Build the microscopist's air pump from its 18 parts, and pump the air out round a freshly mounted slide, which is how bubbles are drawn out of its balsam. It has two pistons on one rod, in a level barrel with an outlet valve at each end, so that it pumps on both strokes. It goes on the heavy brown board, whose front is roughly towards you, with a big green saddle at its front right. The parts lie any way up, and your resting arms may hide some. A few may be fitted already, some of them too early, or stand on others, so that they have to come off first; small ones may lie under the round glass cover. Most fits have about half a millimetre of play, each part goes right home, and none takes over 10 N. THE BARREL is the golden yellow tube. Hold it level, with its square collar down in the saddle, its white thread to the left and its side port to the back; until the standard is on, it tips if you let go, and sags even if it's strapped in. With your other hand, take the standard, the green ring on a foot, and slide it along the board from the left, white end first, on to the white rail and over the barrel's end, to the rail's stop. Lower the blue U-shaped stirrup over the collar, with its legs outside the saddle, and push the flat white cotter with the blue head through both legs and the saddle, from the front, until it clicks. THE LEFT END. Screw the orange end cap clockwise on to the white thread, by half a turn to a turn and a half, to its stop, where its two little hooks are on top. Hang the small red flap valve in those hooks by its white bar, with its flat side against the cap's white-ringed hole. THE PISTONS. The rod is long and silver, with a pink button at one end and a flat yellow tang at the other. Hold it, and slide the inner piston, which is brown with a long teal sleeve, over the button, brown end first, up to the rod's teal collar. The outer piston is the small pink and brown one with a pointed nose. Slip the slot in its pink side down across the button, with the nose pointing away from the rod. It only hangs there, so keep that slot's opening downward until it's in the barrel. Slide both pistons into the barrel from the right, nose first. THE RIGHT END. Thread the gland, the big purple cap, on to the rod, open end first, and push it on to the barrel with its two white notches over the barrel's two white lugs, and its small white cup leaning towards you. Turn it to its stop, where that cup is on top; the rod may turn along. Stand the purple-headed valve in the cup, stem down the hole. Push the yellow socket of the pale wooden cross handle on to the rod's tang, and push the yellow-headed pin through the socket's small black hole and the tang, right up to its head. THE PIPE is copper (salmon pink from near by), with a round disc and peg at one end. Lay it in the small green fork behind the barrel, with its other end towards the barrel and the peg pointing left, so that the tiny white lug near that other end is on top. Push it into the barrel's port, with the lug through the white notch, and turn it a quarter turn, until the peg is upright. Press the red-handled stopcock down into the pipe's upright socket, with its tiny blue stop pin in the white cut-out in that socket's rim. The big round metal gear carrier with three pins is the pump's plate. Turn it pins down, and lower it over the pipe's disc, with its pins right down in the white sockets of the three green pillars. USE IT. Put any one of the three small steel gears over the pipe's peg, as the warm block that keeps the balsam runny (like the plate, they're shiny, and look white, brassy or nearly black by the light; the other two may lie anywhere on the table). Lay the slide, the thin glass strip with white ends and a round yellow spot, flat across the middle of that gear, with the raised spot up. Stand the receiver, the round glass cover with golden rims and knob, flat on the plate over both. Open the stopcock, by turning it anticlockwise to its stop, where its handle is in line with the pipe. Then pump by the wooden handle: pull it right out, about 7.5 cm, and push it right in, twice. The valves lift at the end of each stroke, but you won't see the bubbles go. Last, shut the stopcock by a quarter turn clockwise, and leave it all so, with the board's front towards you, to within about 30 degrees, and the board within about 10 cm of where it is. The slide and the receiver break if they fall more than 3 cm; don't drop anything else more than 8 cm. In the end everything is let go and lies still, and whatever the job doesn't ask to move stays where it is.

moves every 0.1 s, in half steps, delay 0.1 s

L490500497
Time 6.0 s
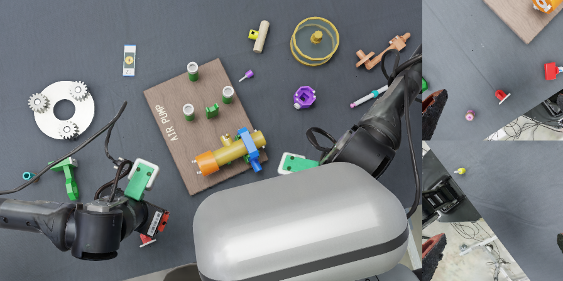C580 R553720270494599487534514593092 L472717264510597521592499461092

L465500493
L431500486
L407500477498492501500
L400498471498486501500
L410496472500486500500
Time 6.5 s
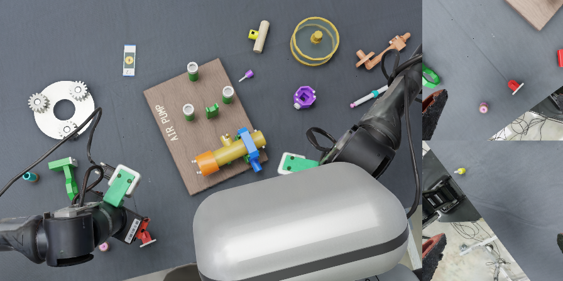C580 R553720270494599487534514593092 L459717260511597520590499457092

L435496479502488501500
L462498488500488500500
L485500496500494500500
L494500500
hold
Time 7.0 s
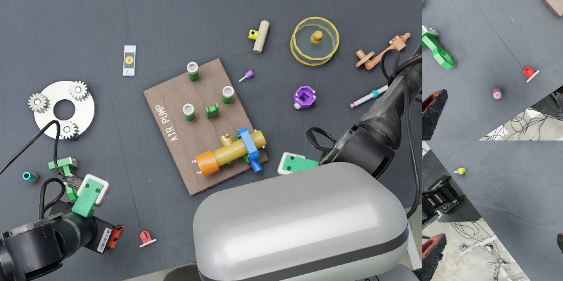C580 R553720270494599487534514593092 L451716257510597521592499461092

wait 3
L501502504501500498500
L512506518504508493500
L526512536509518488500
L536518553516524486500
L545522564521532483500
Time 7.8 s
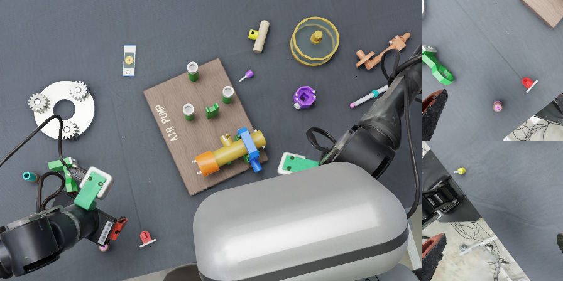C580 R553720270494599487534514593092 L455717264519594528587497451092

L552526570524538479500
L553530574530540481500
L551532573536540483500
L551532567537540485500
L546534560538538489500
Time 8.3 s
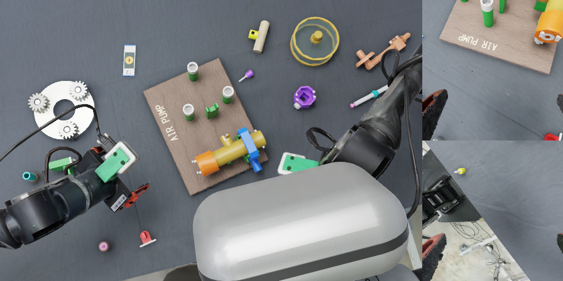C580 R553720270494599487534514593092 L467722285546577544563507422092

L544532551539536492500
L541530540539534494500
L534528530536528495500
L528526520530522496500
L522522510521516497500
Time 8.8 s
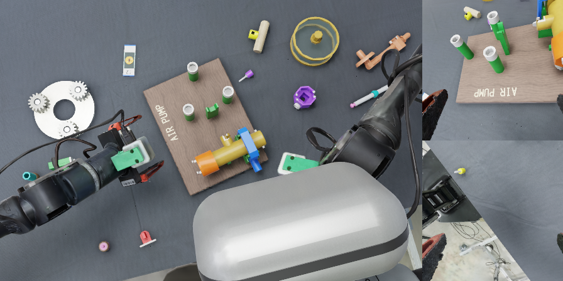C580 R553720270494599487534514593092 L475726296562557554540536416092

L515516504511510499500
L511510499
L507504498
L507502498
L505502497
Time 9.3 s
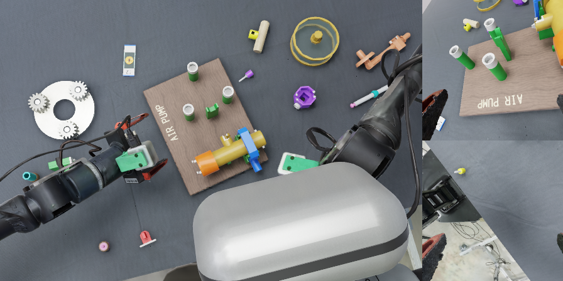C580 R553720270494599487534514593092 L476728297565554554536540416092

L505502497
L504500499
hold
L504502501502502501500
L507504506510506501500
L511508513523512500500
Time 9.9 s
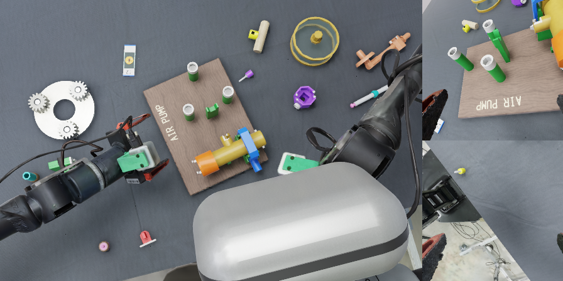C580 R553720270494599487534514593092 L477728298566552554535543416092

L515516514533518500500
L520522511539520502500
L524528504545522502500
L528532495551526503500
L532538482555526504500
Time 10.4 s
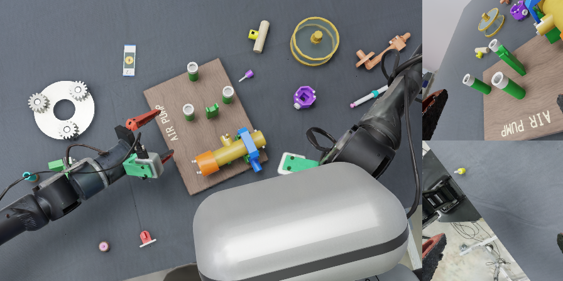C580 R553720270494599487534514593092 L482731301576531557518574436092

L533538469557526505500
L534538457551524501500
L532538449553522502500
L532536442549520501500
L528534439541518501500
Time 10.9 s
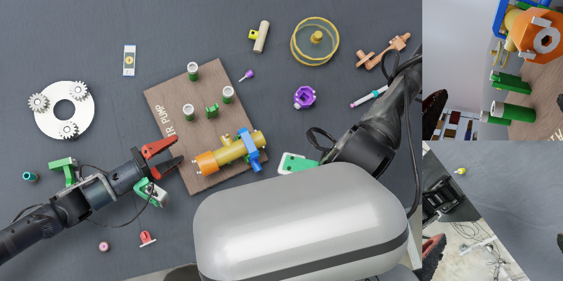C580 R553720270494599487534514593092 L489737291587505549505598481092

L523528444533514499500
L516522455525510498500
L512516470515506500500
L507508487
L503504497
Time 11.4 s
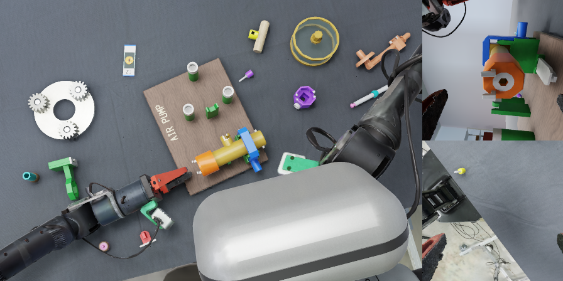C580 R553720270494599487534514593092 L492741282591495542506600500092

hold
hold
hold
L507500504500500500471
L513498507498500499471
L518494511498500499484
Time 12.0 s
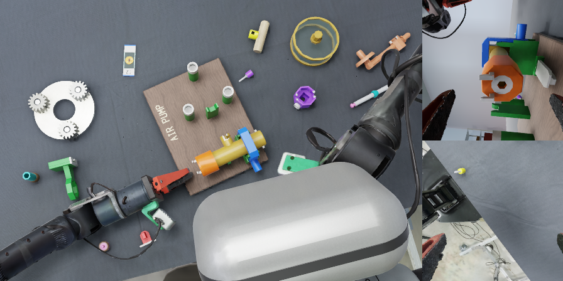C580 R553720270494599487534514593092 L493741282591495542505600500065

L518490511
L516488510
L516490510
L516492510
L516490508
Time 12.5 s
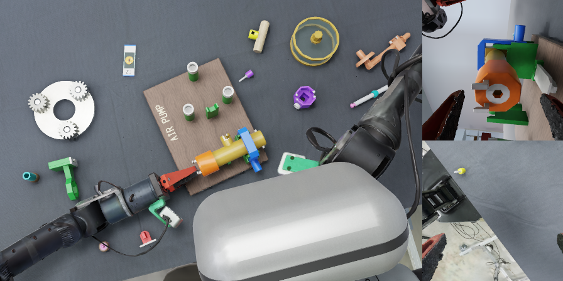C580 R553720270494599487534514593092 L497742283591496542505600499063

L514490508
L513490507
L511490507499500498500
L509490506
L508490508
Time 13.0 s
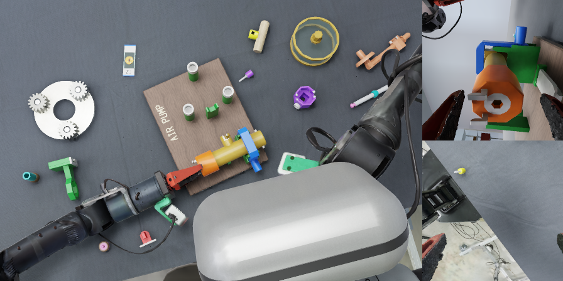C580 R553720270494599487534514593092 L499742284591496542505600498063

L508492508
L508490508
L508490508
L508490508
L510490509
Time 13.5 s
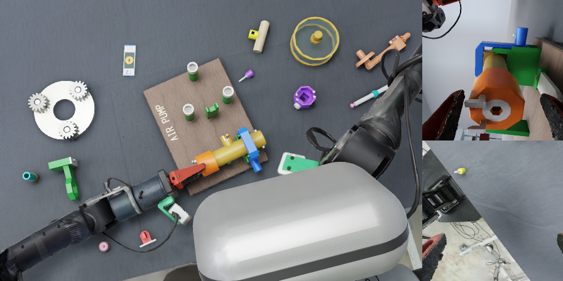C580 R553720270494599487534514593092 L501742285591496542505600497063

L510490509
L508490508
L508490508
L508490508
L504490507
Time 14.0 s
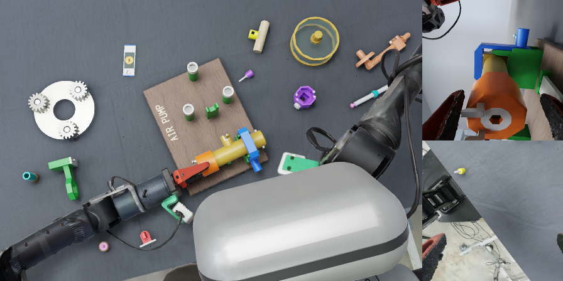C580 R553720270494599487534514593092 L503742285591496542506600497063

L502490507
L500490506
L500492506
L501492504
L501492502
L501494502
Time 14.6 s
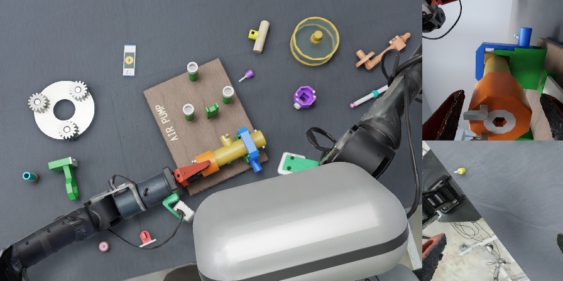C580 R553720270494599487534514593092 L503741286591495542506600498063

hold
hold
hold
L500500500498500499460
L500500500498500499460
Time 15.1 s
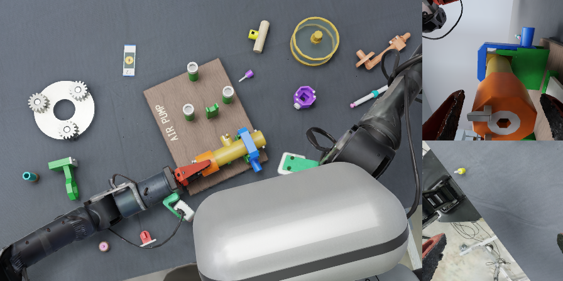C580 R553720270494599487534514593092 L503741286591496542506600498048

L500500500500500500460
L498500499500500500460
L498500499498500499460
L500500500500500500460
hold
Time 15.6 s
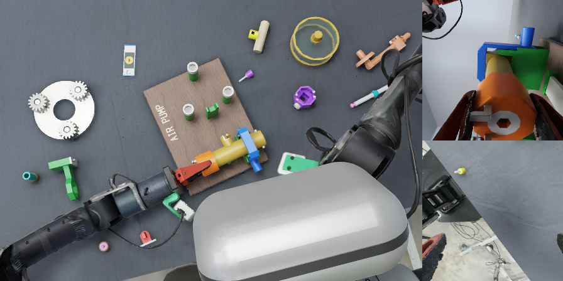C580 R553720270494599487534514593092 L503741286591495542506600498043

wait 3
L499502498485498494490
L497504495471496486490
L500504494467498483490
L499502496467500483490
L499502498469502486490
L501502498469502486490
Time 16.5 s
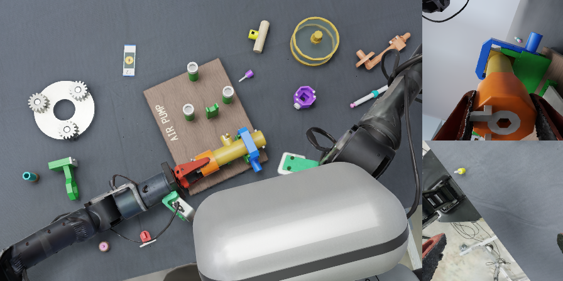C580 R553720270494599487534514593092 L503741286590495544519594471043

L501502498469502486490
L499500498469500486490
L499500498469500486490
L499502496469502484490
L501502498469502484490
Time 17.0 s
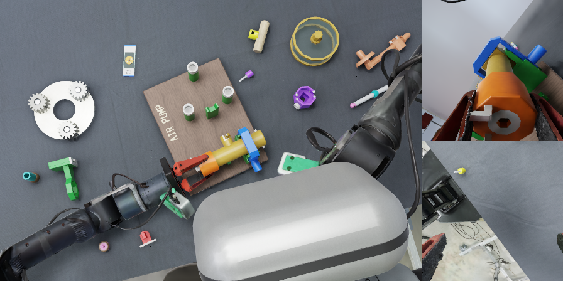C580 R553720270494599487534514593092 L503741286590496544531578445043

L501502498469502486490
L499502498471500486490
L499502498471500486490
L499500498469502486490
L498500499469502486490
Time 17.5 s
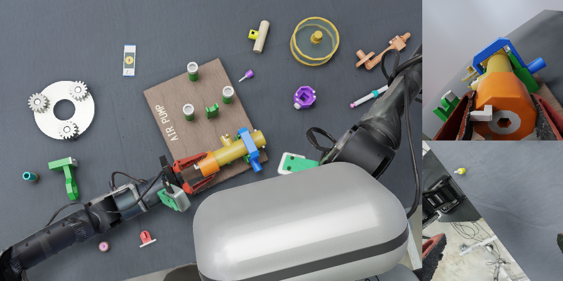C580 R553720270494599487534514593092 L503741286590496544539554425043

L501500498471502486490
L500500500471502486490
L500500500471500486490
L498500499471500486490
L498500499469502486490
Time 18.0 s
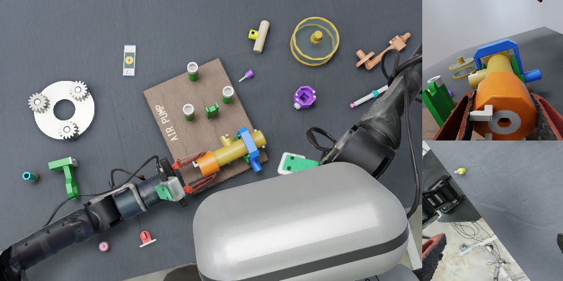C580 R553720270494599487534514593092 L503741286590496544544525414043

L499498502471502484490
L499498502473502487490
L498500501471500486490
L498500501471500486490
L498498501469502484490
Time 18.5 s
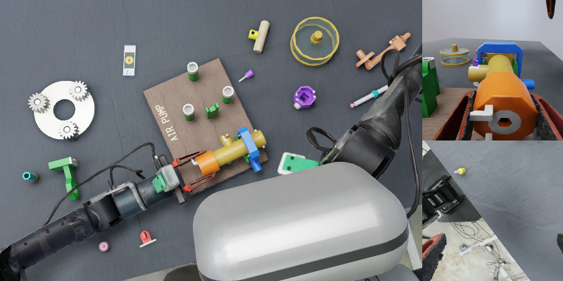C580 R553720270494599487534514593092 L503741286590496544544494410043

L498498499469502484490
L499500502471502486490
L499500502471502486490
L498502501473502487490
L498502499473500487490
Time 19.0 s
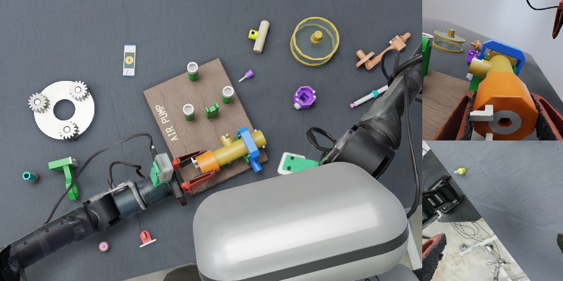C580 R553720270494599487534514593092 L503740286590496544539462416043

L498500499471500486490
L498502499469502486490
L498502499469502486490
L498500501471502486490
L500502500471502486490
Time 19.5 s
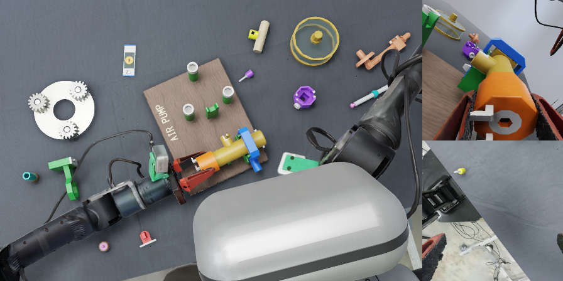C580 R553720270494599487534514593092 L503740286590496544531435431043

L500502500486500492490
hold
hold
hold
hold
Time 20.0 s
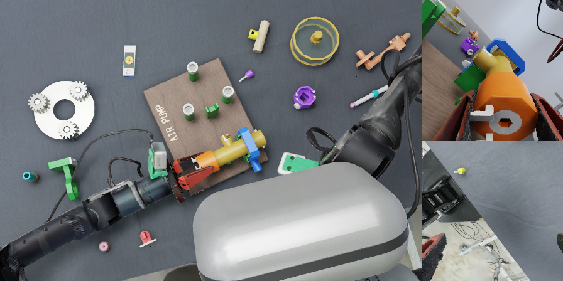C580 R553720270494599487534514593092 L503740287590496544529430435043

L498502499500500500524
L498500501500500500524
L498500499500500500519
hold
hold
hold
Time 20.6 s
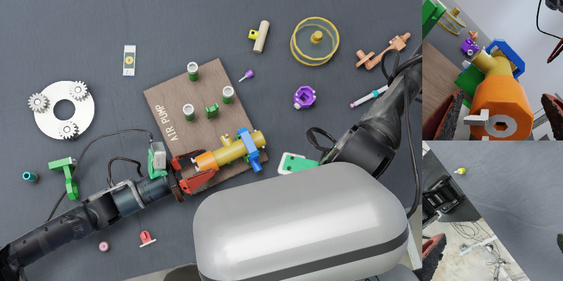C580 R553720270494599487534514593092 L503740287590496544529430435065

hold
L500500500513500507500
L502500501527498513500
L502500499531498514500
L501500498529498514500
L501502498529498514500
L501502498529498514500
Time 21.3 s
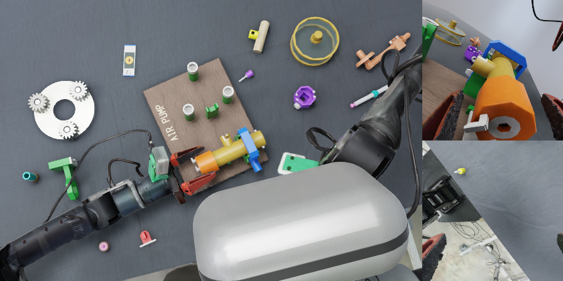C580 R553720270494599487534514593092 L503740287590496544538455419065

L501502496529498514500
L502504494529498516500
L501504496529500516500
L499504496529500514500
L501502498531498514500
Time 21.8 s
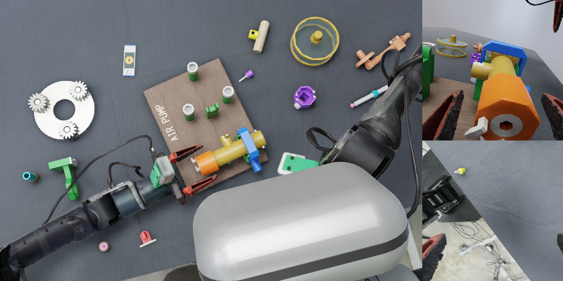C580 R553720270494599487534514593092 L503741287590496544543486411065

L501502498529498516500
L501502496529498516500
L501502496529500514500
L501500496529500514500
L501500496531498514500
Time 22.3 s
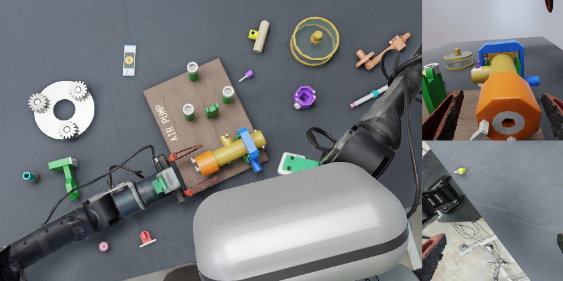C580 R553720270494599487534514593092 L502741287590496544544518412065

L501502496529498514500
L501502496529500514500
L503502497531500516500
L501502498531498516500
L501500498531498514500
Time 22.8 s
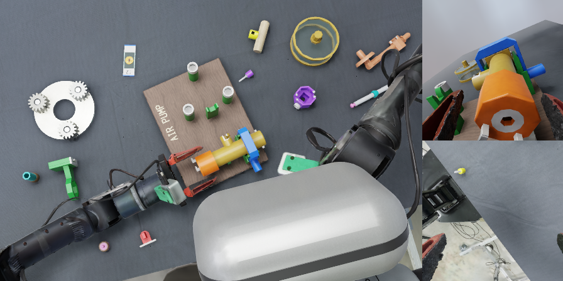C580 R553720270494599487534514593092 L502741287590496544540550423065

L503500497529500514500
L503502497529500514500
L501502498531498516500
L501502498516498508500
L503502497
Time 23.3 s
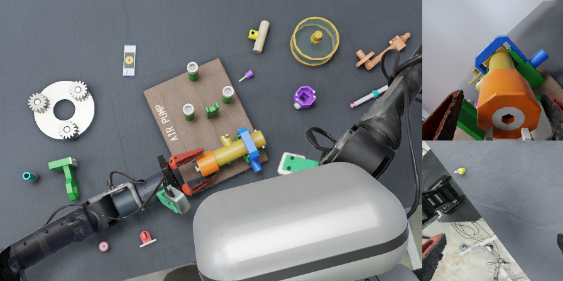C580 R553720270494599487534514593092 L502741287590496544534572439065

L503502497
L503500497
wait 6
L500500500500500500460
L501500498500502500460
L500498500500502500460
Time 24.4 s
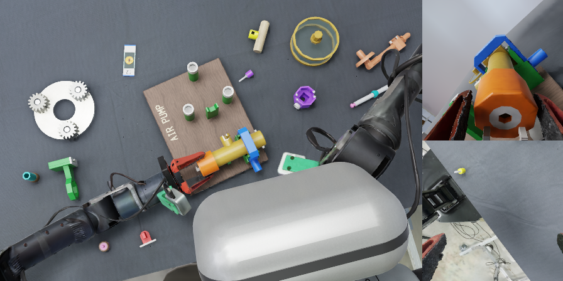C580 R553720270494599487534514593092 L502741286590496544534571439043

L499500502500500500460
L499500502502500501460
L500500500502500501460
hold
hold
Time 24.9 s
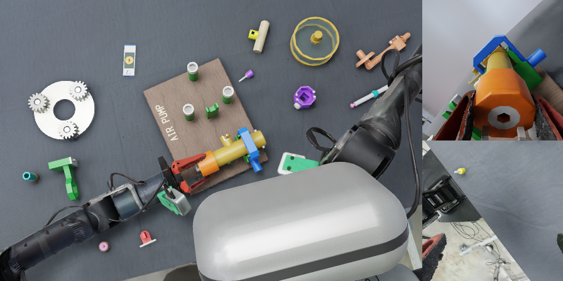C580 R553720270494599487534514593092 L502741286590496544533572439043

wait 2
L500500500485498496490
L500500500469496492490
L500496500470498490490
L497496503474500489490
L497496503481500493490
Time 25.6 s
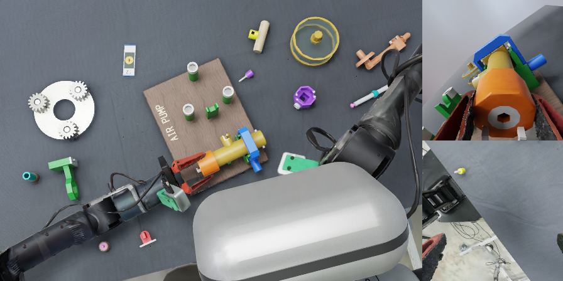C580 R553720270494599487534514593092 L502741286589498546539555426043

L498498501479500492490
L498498499472502488490
L498498499471502486490
L498498499469500486490
L498498499471500486490
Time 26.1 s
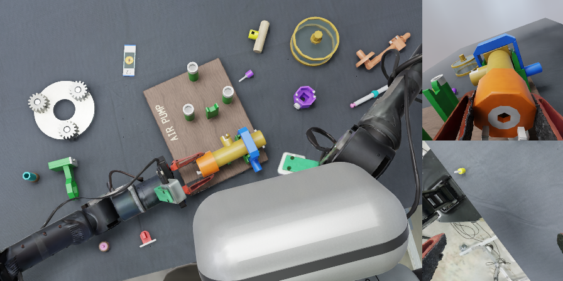C580 R553720270494599487534514593092 L502741286589500545543532416043

L498498499471502486490
L496500501469502486490
L496500501471500486490
L496500501473500487490
L496500501471502486490
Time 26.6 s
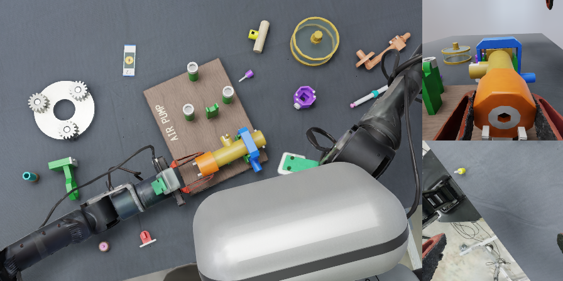C580 R553720270494599487534514593092 L502741286590500544544501410043

L496500501471502486490
L498500501471500486490
L498500501471500486490
L498500501471502486490
L496500499483502493490
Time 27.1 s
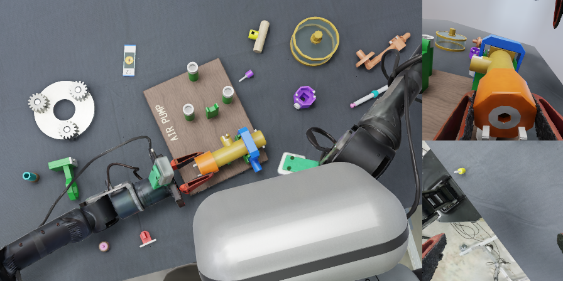C580 R553720270494599487534514593092 L502741286590500543541470414043

L495502497
L493504496
L493506494498500499490
L493504494
L491502496
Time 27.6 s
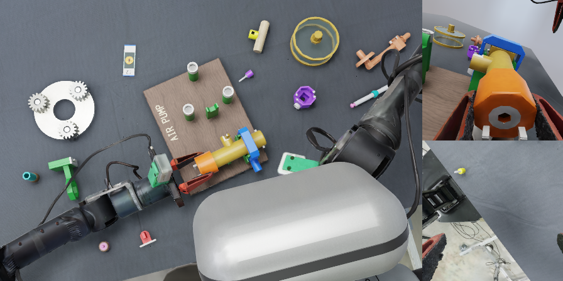C580 R553720270494599487534514593092 L502741286590500543541469414043

L489502495
L489502495
L485502494
L484502492
L485502494
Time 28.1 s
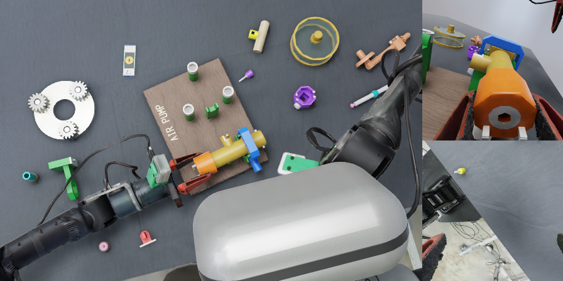C580 R553720270494599487534514593092 L501741285591500542540469414043

L489504495
L491504496
L495504497
L494504498
L495502497
L496502499
